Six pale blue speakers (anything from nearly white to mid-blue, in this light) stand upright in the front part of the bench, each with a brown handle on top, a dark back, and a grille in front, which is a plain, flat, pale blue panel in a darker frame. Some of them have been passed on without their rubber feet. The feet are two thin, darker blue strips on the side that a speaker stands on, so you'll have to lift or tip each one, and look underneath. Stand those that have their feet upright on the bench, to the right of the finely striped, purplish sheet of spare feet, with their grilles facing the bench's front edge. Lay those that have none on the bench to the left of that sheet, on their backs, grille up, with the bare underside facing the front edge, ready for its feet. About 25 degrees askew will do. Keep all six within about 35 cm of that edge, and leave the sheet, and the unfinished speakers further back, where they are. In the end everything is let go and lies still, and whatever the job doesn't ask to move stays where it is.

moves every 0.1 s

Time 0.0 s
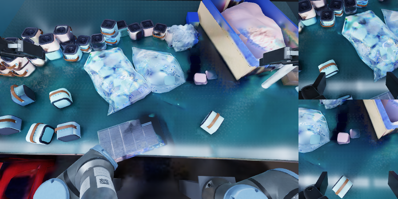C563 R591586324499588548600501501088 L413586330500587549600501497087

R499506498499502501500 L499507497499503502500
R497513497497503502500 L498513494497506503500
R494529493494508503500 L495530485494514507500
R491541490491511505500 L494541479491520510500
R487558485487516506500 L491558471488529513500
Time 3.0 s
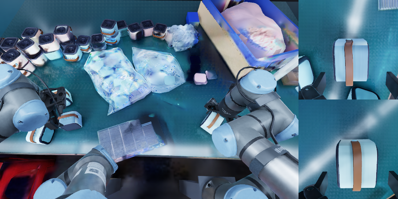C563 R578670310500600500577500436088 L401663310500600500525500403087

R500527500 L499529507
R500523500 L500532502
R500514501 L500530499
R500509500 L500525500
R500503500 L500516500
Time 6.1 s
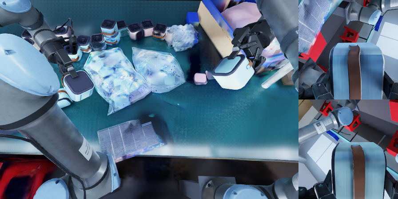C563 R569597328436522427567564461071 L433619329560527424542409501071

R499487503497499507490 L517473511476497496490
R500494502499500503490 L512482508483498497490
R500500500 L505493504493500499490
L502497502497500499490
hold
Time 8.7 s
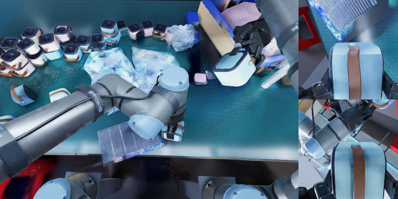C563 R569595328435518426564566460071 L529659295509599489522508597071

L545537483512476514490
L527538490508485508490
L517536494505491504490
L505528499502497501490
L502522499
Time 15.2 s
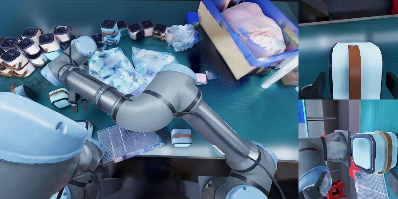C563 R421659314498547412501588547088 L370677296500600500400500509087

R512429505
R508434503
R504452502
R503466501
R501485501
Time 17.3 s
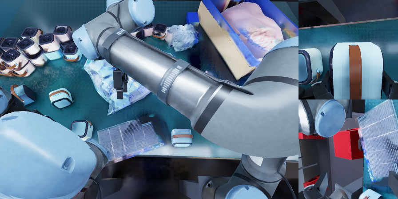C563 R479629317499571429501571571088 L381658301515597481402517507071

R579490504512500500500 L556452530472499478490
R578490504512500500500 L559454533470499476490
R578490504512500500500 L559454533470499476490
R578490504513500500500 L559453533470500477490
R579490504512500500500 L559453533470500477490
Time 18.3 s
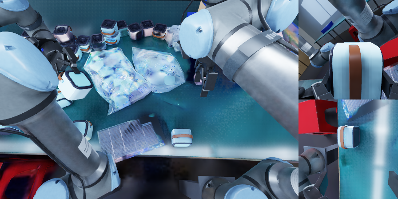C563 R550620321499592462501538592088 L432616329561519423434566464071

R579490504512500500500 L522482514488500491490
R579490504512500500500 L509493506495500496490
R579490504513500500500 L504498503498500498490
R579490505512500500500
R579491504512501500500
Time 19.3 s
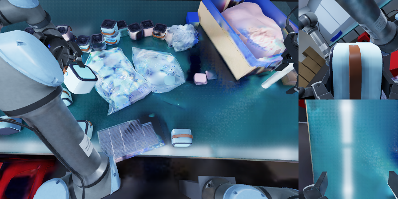C563 R618612324500600497502503600088 L436613331562510422438567459071

R529496502505500500500
R512498502
R506498501
hold
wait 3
L494504497502501499490
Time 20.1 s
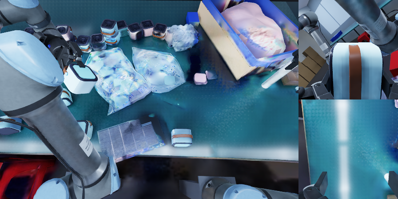C563 R623611324500600500502500600088 L436613331562510422438567459071

L488507494504503498490
L473517486509506495490
L464523480512509493490
L450532472517513490490
L444536468519515488490
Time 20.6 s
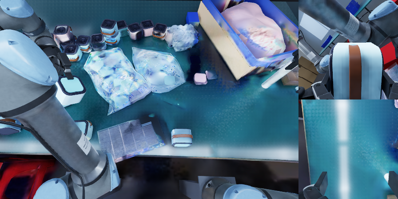C563 R623611324500600500502500600088 L421624324553517417441578479071

L439538466519517487490
L439539466518517487490
L439539467517518487490
L439539467517518486490
L439538467516520486490
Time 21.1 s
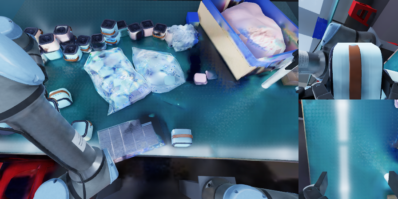C563 R623611324500600500502500600088 L394642309534532412459590517071

L439538467515520486490
L439539467514521487490
L440539468513520487490
L449541472510518489490
L457542477508515490490
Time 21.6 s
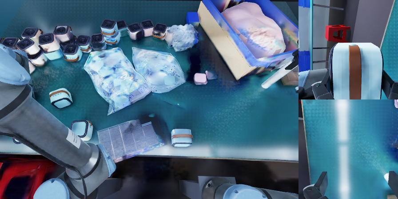C563 R623611324500600500502500600088 L368661295515544412487589543071

L473541486504510494490
L483539491503506496490
L494530497
L497523498
L499512500
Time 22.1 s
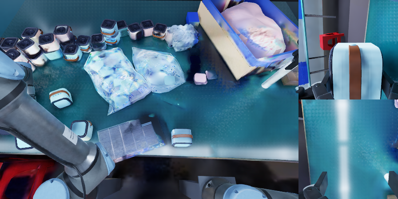C563 R623611324500600500502500600088 L362674292510547412494588547071

L500507500
L500502500
hold
hold
hold
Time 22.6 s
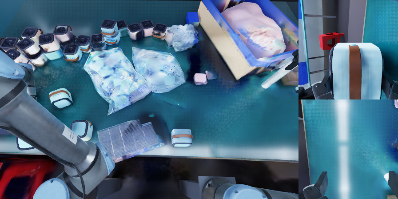C563 R623611324500600500502500600088 L362676292510547412495588547071

L500500500500500500517
L500500500500500500517
L499500502500500500517
L499500504500500500511
L498498510
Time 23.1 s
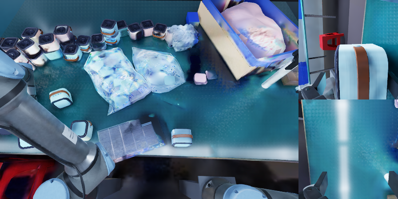C563 R623611324500600500502500600088 L362676293510547412495588547088

L498497515
L497492523
L497489527
L497477528
L497468526
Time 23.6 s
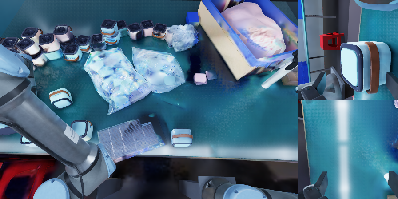C563 R623611324500600500502500600088 L361671303510547412495588547088

L500457523503500501500
L503453521506499502500
L510459523515497506500
L515469527522496508500
L522484535531494511500
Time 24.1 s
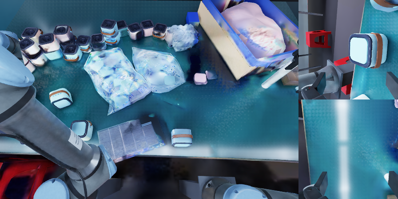C563 R623611324500600500502500600088 L364654314509564424487577563088

L525494540536493511500
L528500544539491512500
L528499544540491511500
L527502542538490509500
L525504540536490508500
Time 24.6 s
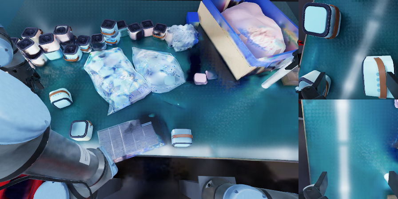C563 R623611324500600500502500600088 L376655333504597474467525591088

L519509532528492505500
L515511524522494504500
L508513513512497502500
L504511506506498501500
L500506501
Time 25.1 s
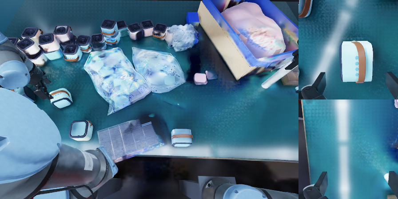C563 R623611324500600500502500600088 L381659341500600499460500592088

L500503500
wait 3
L500503502
L501506503
L502515504500499500500
L503521503
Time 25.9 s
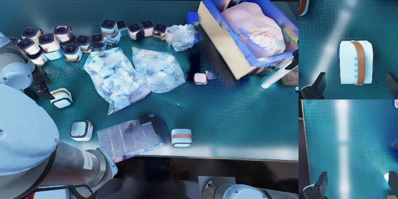C563 R623611324500600500502500600088 L382663342500600500459500591088

L502529503
L502532503
L501530502
L501525501
L501515500
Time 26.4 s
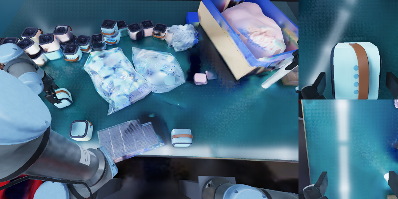C563 R623611324500600500502500600088 L382676343500600500459500591088

L501510500
L501504500
L501502500
hold
hold
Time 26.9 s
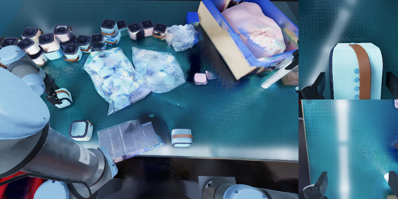C563 R623611324500600500502500600088 L382677343500600500459500591088

L501500500500499500460
L501500500500499500460
L500500499500499500460
L500499500500500500474
L500492499500500500474
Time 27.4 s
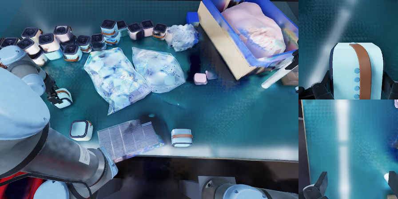C563 R623611324500600500502500600088 L382677343500600500458501591071

L500485500500500500474
L507468499496501497490
L513458498492502493490
L529446494483503486490
L540444492477504480490
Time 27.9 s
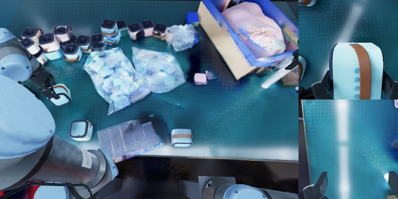C563 R623611324500600500502500600088 L389661341512598485462518590071

L551442490471505474490
L555444489469505472490
L557445488468505470490
L558444489468505469490
L557444489468504468490
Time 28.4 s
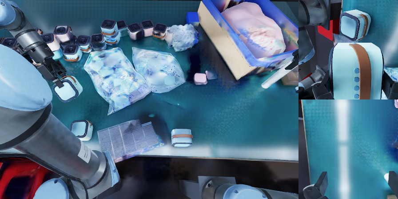C563 R623611324500600500502500600088 L414635336548565441489571569071

L557444490468503468490
L551449491471502471490
L546453492474502473490
L533467494482501481490
L523477496488501487490
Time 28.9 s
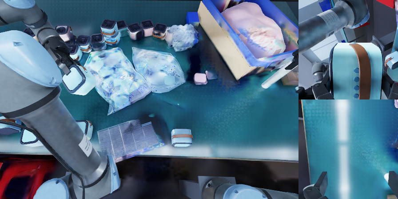C563 R623611324500600500502500600088 L434615332562516423523590537071

L510490498495500495490
L504495500498501498490
hold
hold
hold
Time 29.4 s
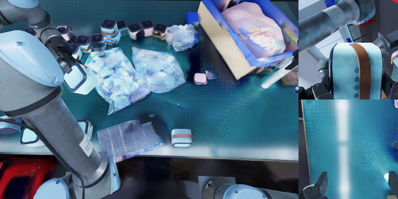C563 R623611324500600500502500600088 L436613332562510422527590533071

hold
L494506496500502501490
L489511492501503503490
L476525481503508507490
L467534474504511510490
L455546465505516514490
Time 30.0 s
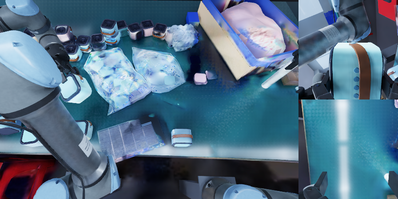C563 R623611324500600500502500600088 L427623325551518416523592533071

L451551462506517516490
L447554459507518517490
L448553460508518517490
L447553461508517517490
L447553461509517517490
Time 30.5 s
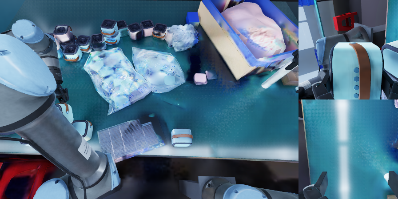C563 R623611324500600500502500600088 L404647307519537409509592539071

L453554465508515515490
L459554469507513513490
L473550479505509509490
L481546486503505506490
L493535495502502502490
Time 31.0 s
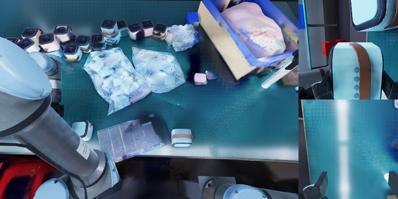C563 R623611324500600500502500600088 L390668297499546411501589546071

L497527497
L500515500
L500510499
L499504500
hold
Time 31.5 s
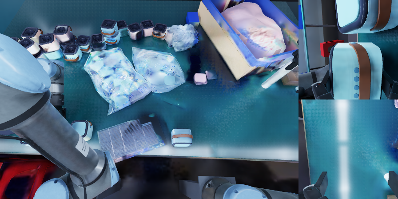C563 R623611324500600500502500600088 L389676296498547412501588547071

hold
hold
hold
L500500500500500500517
L500499500500500500517
L500499502500500500517
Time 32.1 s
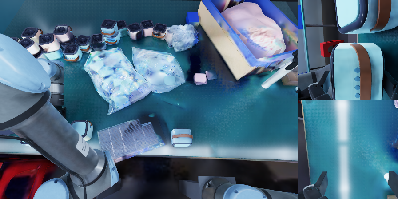C563 R623611324500600500502500600088 L389676296498547412501588547082

L500499505500500500511
L500498512
L501497517
L501491525
L502485530
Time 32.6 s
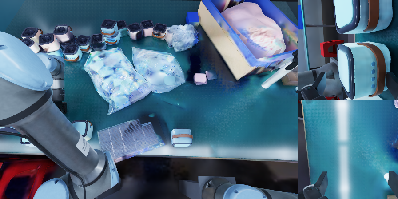C563 R623611324500600500502500600088 L389674303498547412501588547088

L501470530
L501459526
L491453521505503496500
L481453521510506492500
L461467524520512485500
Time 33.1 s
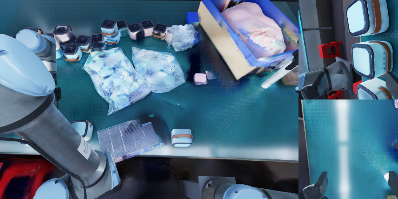C563 R623611324500600500502500600088 L385656314497554416510584553088

L448479529526516480500
L435493535532522477500
L431497537534525477500
L428500539536528480500
L428500538536530483500
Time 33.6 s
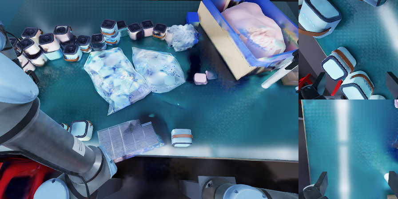C563 R623611324500600500502500600088 L355654331498589454556539573088

L430501538535531487500
L433503536534532490500
L446509529527526494500
L458514523521521497500
L478516512511511498500
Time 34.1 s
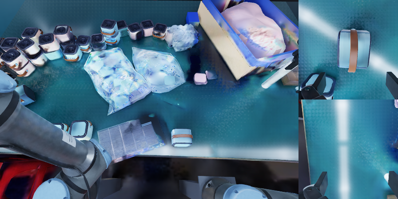C563 R623611324500600500502500600088 L330657345499600497585502552088

L489515506506506499500
L499509501
L499505501
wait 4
L500503501
L500506502
